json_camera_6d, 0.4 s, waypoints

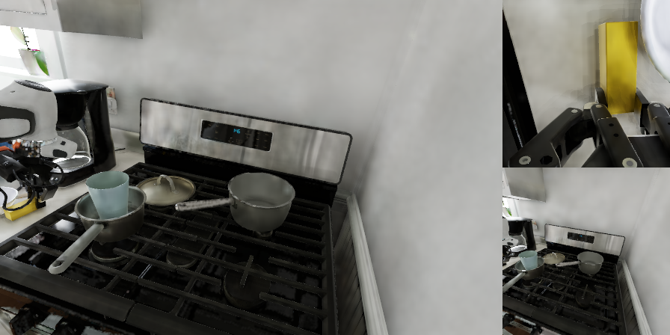R -626 98 716, -33 85 40, -87 -44 22, 29. Camera 486, 11 -89 -43
{"arm": {"position": [-0.626, 0.098, 0.716], "rotation": [-0.361, 0.273, -0.892, -0.870, -0.442, 0.217], "gripper": 0.029}}

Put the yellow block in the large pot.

{"arm": {"position": [-0.602, 0.065, 0.695], "rotation": [-0.394, 0.277, -0.876, -0.862, -0.442, 0.248], "gripper": 0.000}}
